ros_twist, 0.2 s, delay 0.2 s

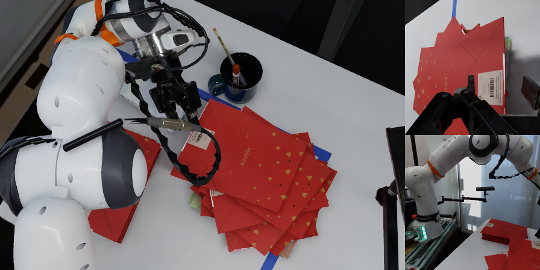R 556 -84 143, -67 -42 -61, 22 67 -71, 61. Camera 50 -183 1251, 40 5 -91, 12 -99 0

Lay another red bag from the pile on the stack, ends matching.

twist: {linear: {x: 0.000, y: 0.000, z: 0.000}, angular: {x: 0.00, y: 0.00, z: 0.00}}
gripper: {position: 0.060}
